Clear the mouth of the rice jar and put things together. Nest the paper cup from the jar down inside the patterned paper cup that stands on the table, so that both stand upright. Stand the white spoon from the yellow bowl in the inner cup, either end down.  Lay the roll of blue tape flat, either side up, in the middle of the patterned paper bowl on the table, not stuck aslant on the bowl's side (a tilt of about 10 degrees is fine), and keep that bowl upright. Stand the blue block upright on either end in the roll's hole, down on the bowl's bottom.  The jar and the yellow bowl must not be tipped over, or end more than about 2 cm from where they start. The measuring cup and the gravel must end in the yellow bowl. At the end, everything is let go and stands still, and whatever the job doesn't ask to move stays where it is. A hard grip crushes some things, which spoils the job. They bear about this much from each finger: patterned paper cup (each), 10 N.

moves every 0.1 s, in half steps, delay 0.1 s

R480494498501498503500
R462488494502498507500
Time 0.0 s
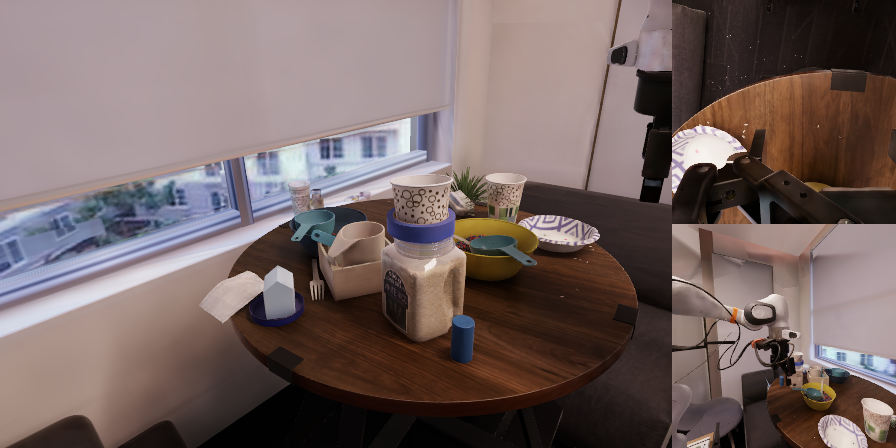C522 R609553387508599507438510422087e678484287

R433478492505496512500
R411468491505496516500
R406468493507496517500
R401466494507496517500
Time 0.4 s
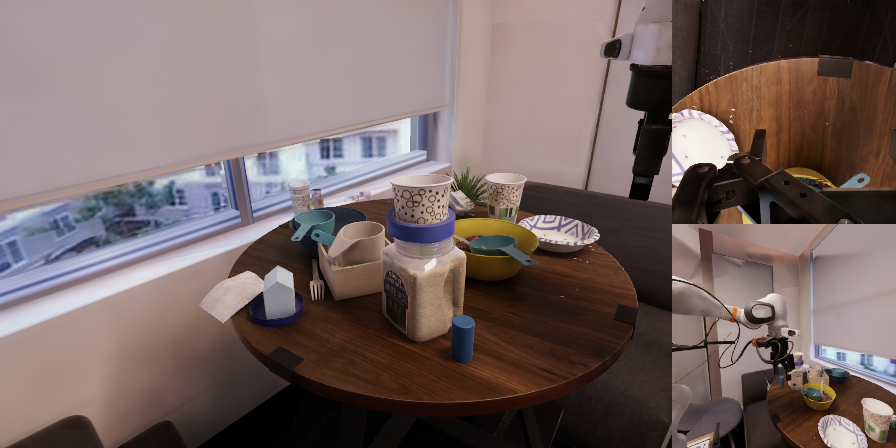C522 R602550385504600509440509420087e677484288

R399466495507498517500
R399466495505498518500
R395466494505498518500
R393464493505496518500
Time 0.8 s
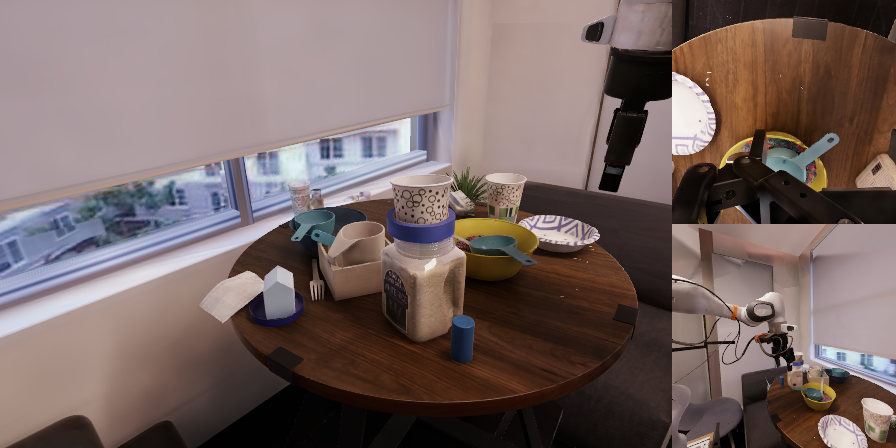C522 R589546383496599512441508419087e676483289

R395466494505496518500
R393464493507496519500
R393464493507496519500
R395464494505496518500
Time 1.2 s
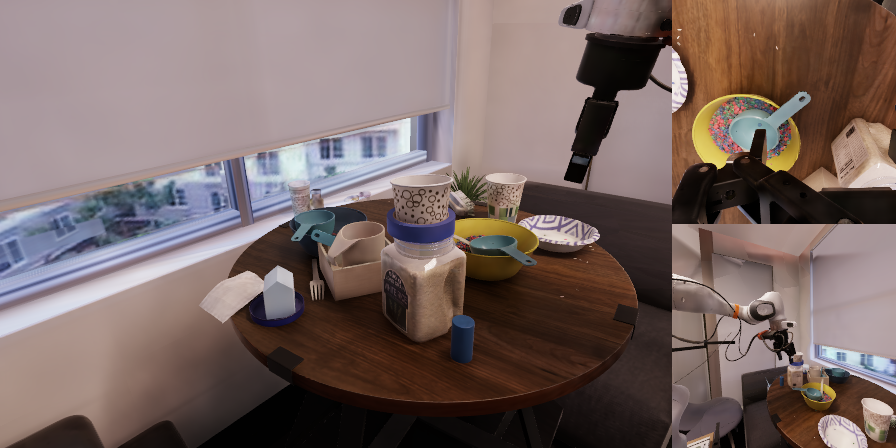C522 R575541381488598515443506418087e673482292

R396464492505496518500
R393464493505496518500
R395464494505498518500
R396464492505498518500
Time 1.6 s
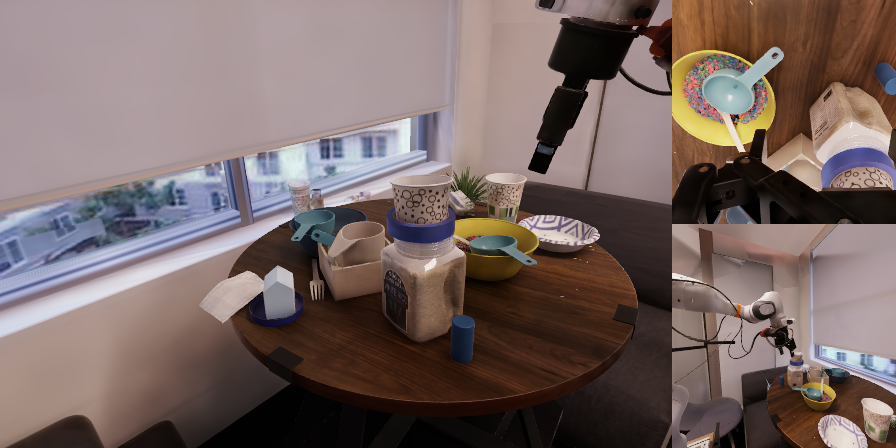C522 R562537380480596518445504416087e670482294

R401466494505498518500
R409470494503496518500
R422474494501498515500
R442480496501498511500
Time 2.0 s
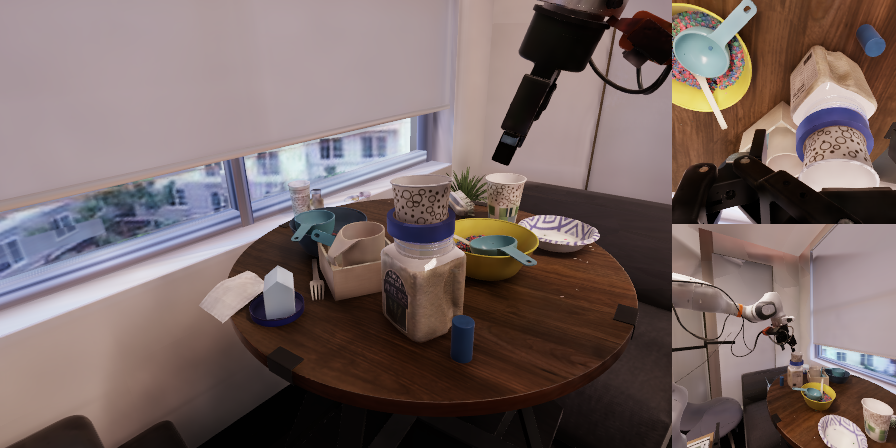C522 R549533378472594520447503415087e666481297

R450482499501500511500
R454482498501500511500
R457482497501500509500
R459484496499498508500
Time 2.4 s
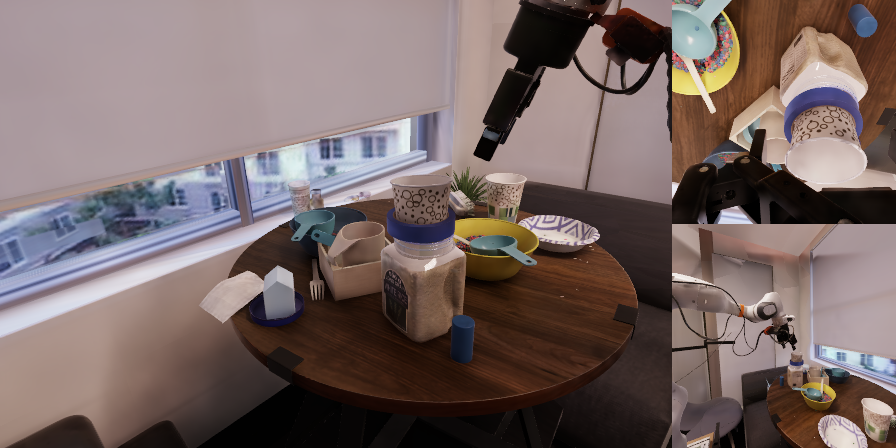C522 R544531378470593521447502415087e664481298

R461484496499498508500
R463486499499500508500
R463486499501500509500
R465486497501500509500
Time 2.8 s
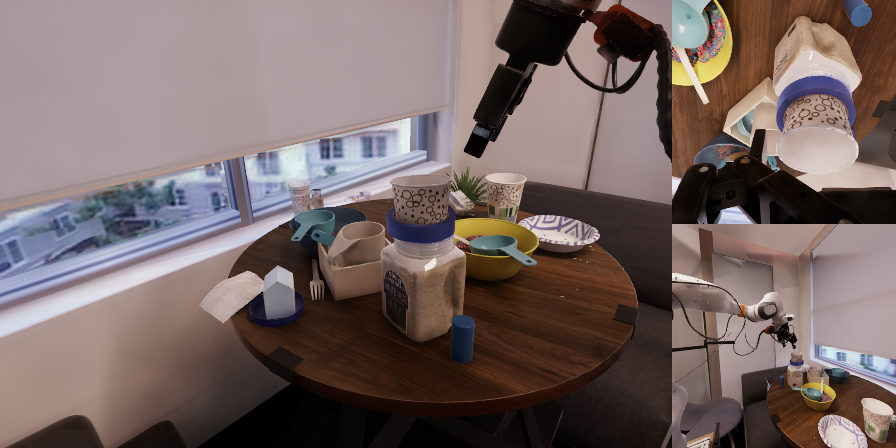C522 R541530378468593521448502414087e663481299

R471488497500500506500
R478490497
R482492498
R484492499
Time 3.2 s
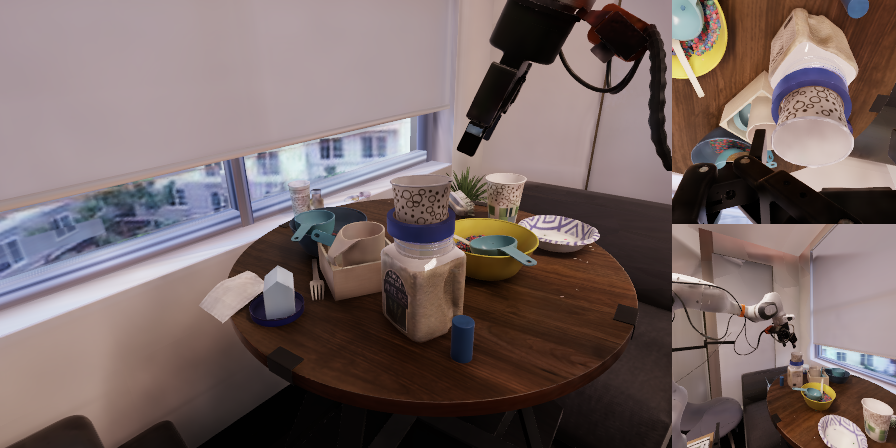C522 R539529377467592521448501414087e662481300

R485494500
R485494500
R490496499
R494498500
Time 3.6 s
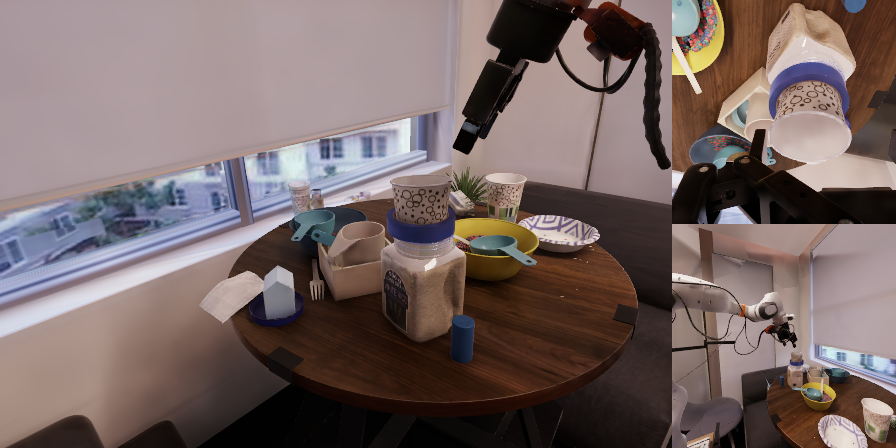C522 R538529377466592521448501414087e662481300

hold
hold
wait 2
R496514507496500501500
R489528513490500499500
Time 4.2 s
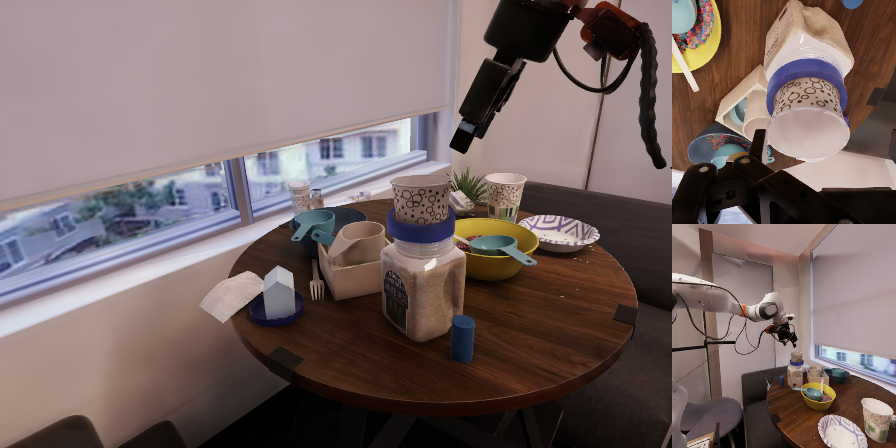C522 R537528377465592521448500415087e661481301

R480546523485500500500
R475556532482500498500
R478546529486498498500
R479542525492496498500
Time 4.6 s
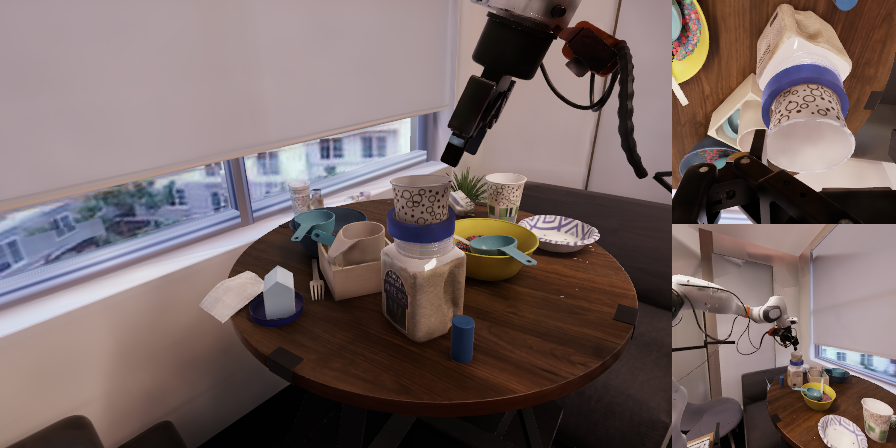C522 R534536380466593513446492416087e658481304

R481534519
R486530512
R491524510
R494520506
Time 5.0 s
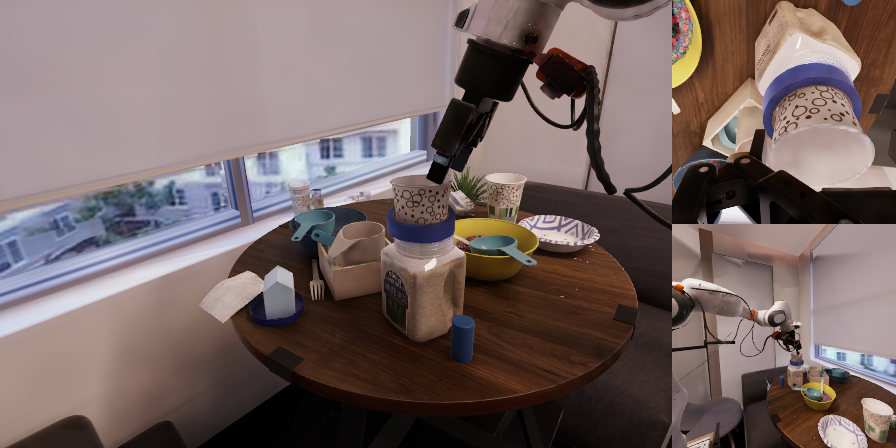C522 R531541382467593512446491416087e654482307

R494518505
R495518503
R495520503
R495520503
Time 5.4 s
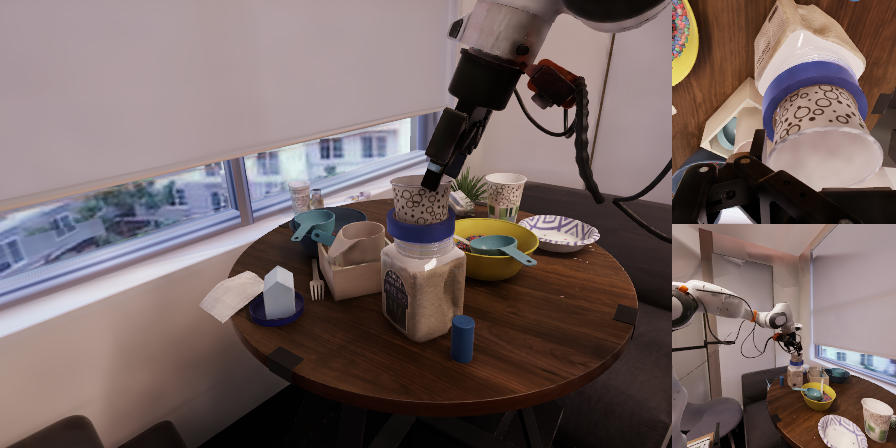C522 R530543383466593512446491416087e652482309

R495520503
R499516502
R502512501
R504506499
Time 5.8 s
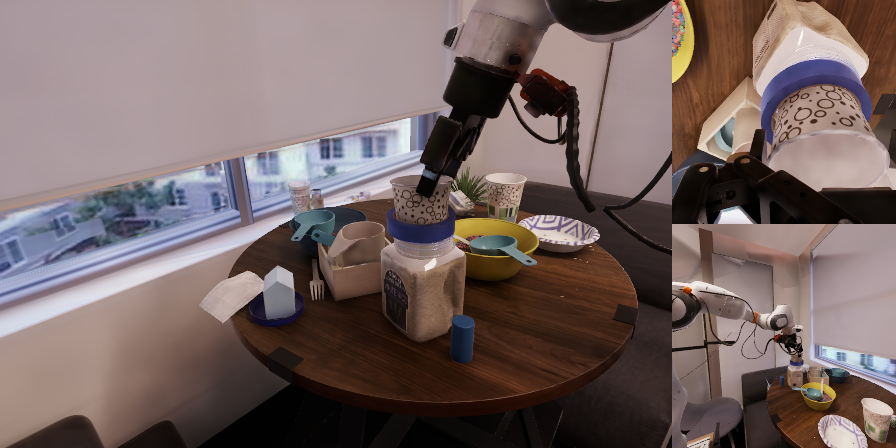C522 R529545383466593512446491416087e651482310

R505504497
R505504497
R507504498
R507504498
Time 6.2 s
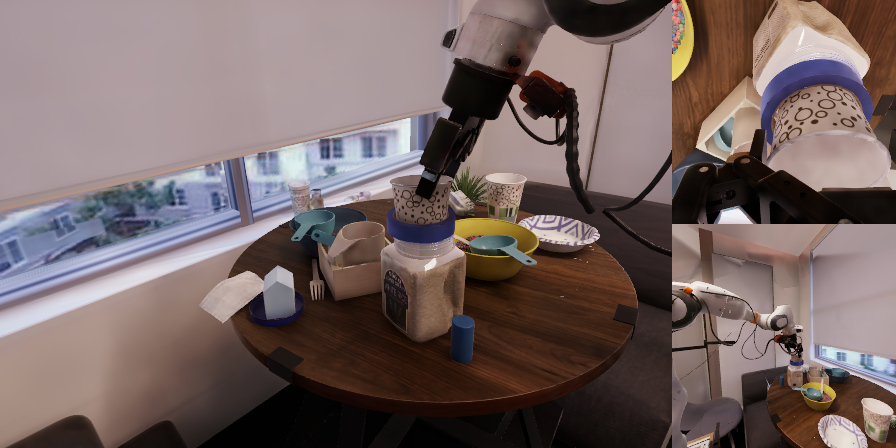C522 R528545383466593512447491416087e651482310

R507502498
R505500497
R505498497
R505496497
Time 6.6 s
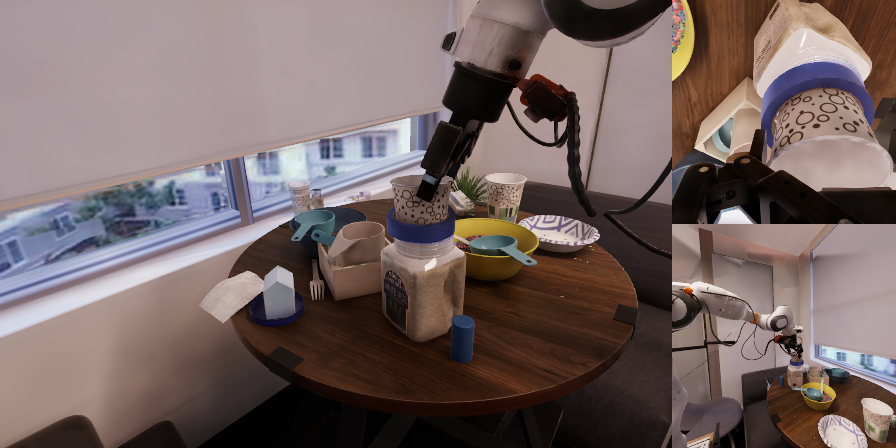C522 R529546383466593512448492415087e651482310

R505496497
R504496499
hold
hold
hold
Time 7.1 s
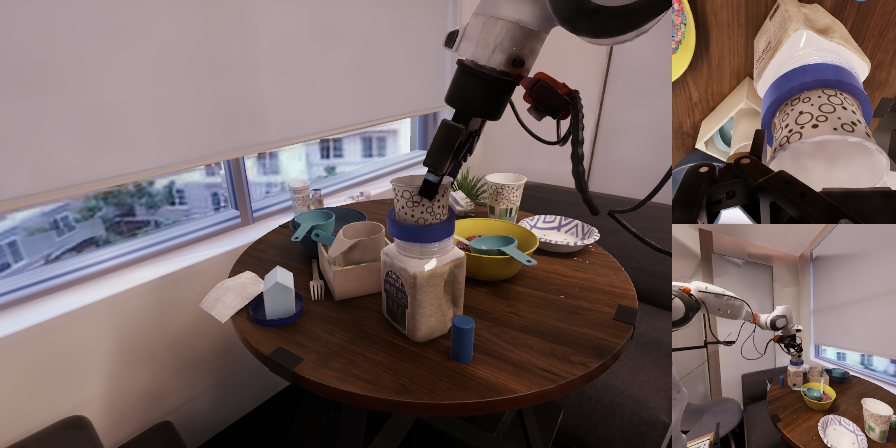C522 R529546383466593512448492415087e652482309

hold
hold
R499500502498502499485
R499500502498502499485
R499500502498500499488
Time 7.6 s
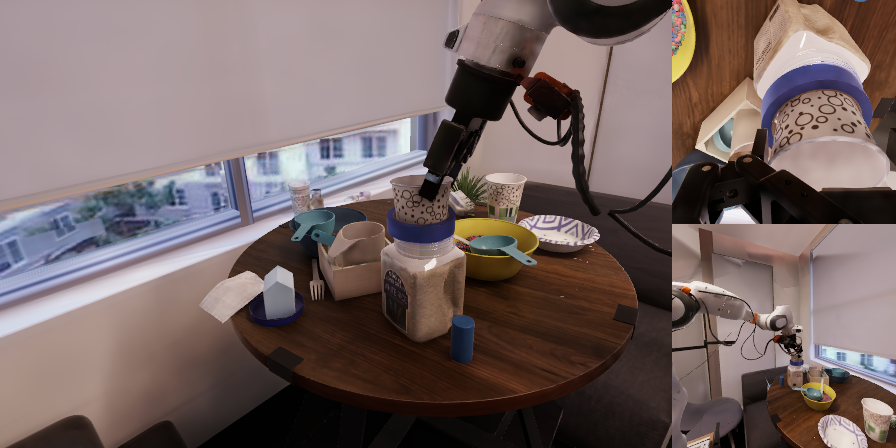C522 R529546383466593512448492415080e652482309

hold
R500504500
hold
R500504500
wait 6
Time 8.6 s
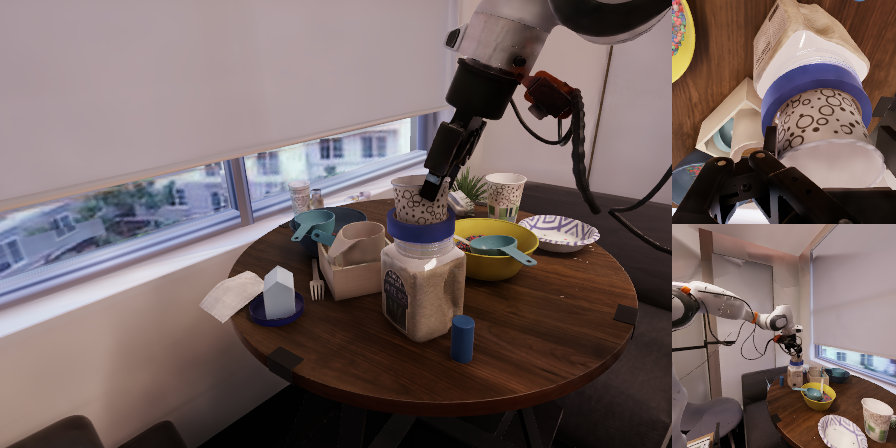C522 R529545383466593511448491415073e652482309

hold
hold
R496486505
R496468507
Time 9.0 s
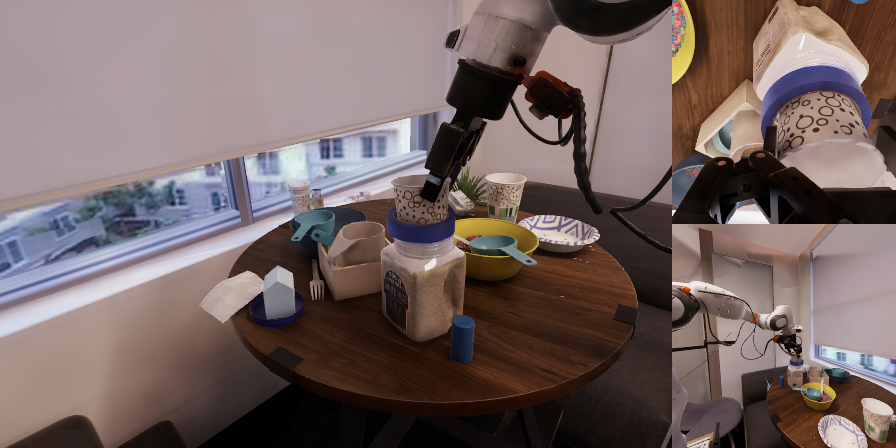C522 R530546383466594511448491415073e652482309

R494440511
R496416513
R498396514
R499386516
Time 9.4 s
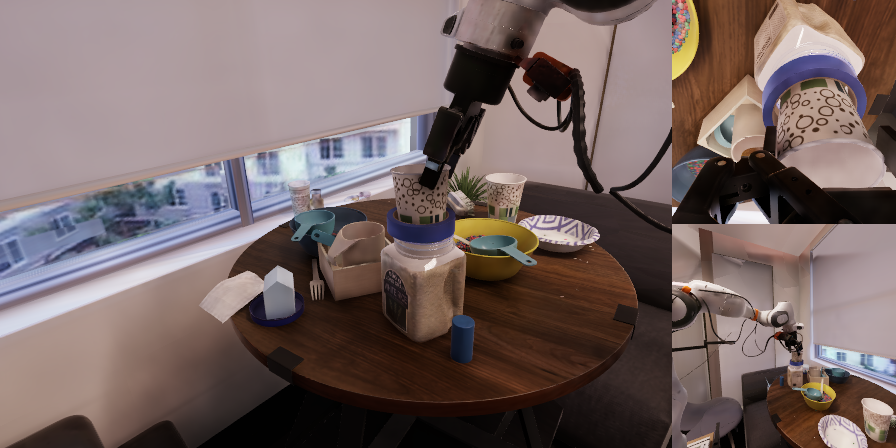C522 R529538384467594510448491415073e651482310

R514402534503506503500
R529420555506512502500
R538440565506514502500
R548454574506516500500
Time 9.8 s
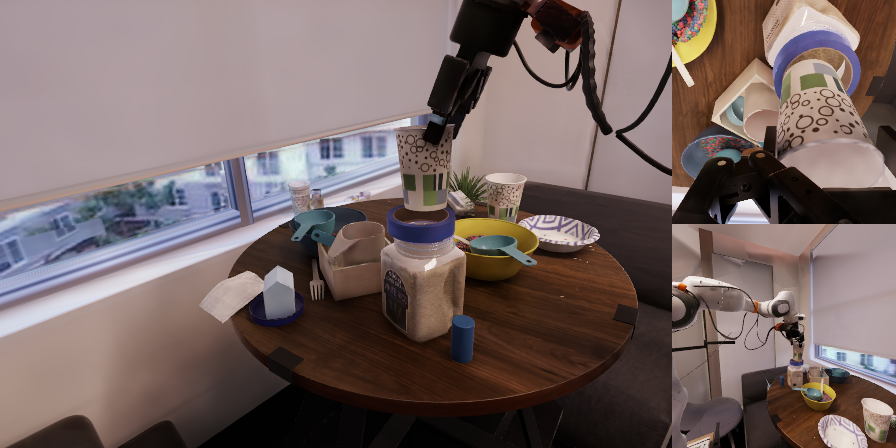C522 R532527388466594511446490416073e651482311

R554462576507516498500
R557464579507518498500
R543470558507514498500
R544476560507514498500
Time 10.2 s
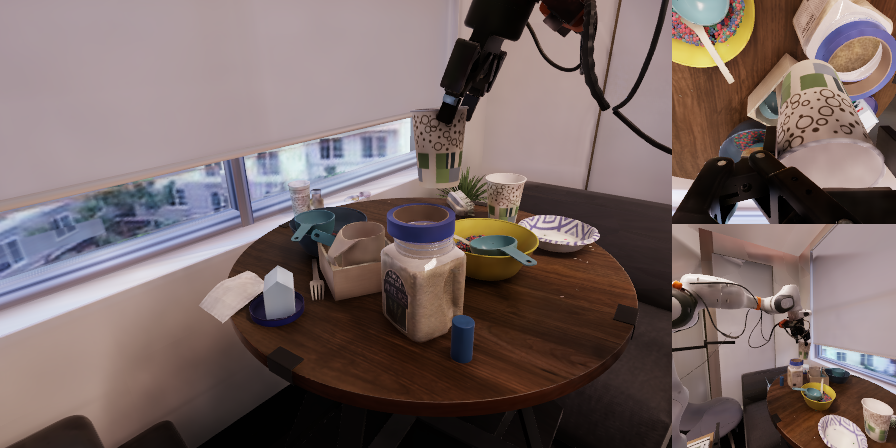C522 R540523398467593514440491421073e652482312

R547480563507514498500
R556480574509518497500
R545482558509514497500
R546488561509514497500
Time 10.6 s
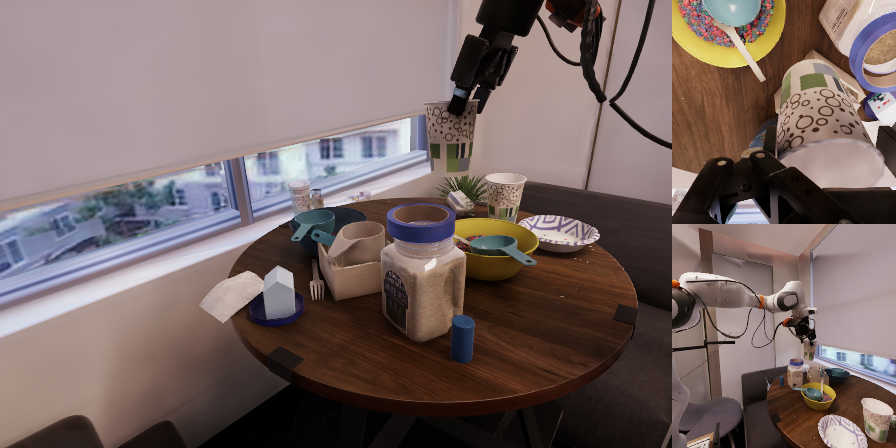C522 R547522407469593517435492425073e652482313

R550494562507516498500
R556498574509518499500
R544496560509516499500
R543500562509516499500
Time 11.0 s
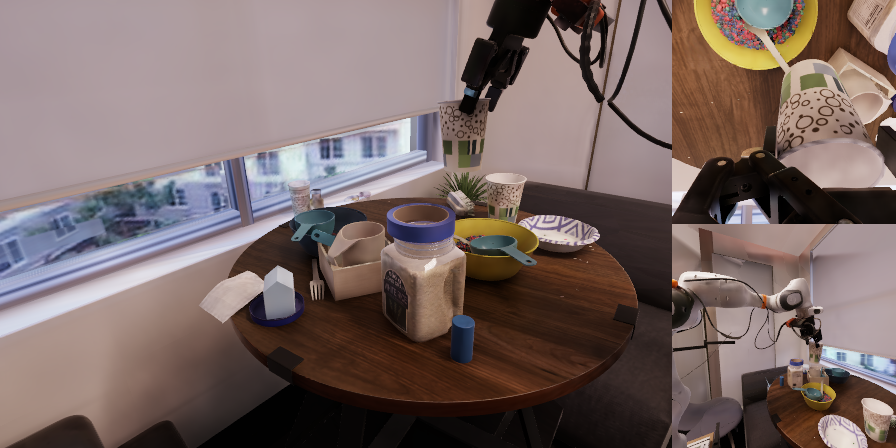C522 R554523415471594519430493429073e653482315

R543506564511516499500
R550510575513518500500
R537506562512516502500
R541510563512516502500
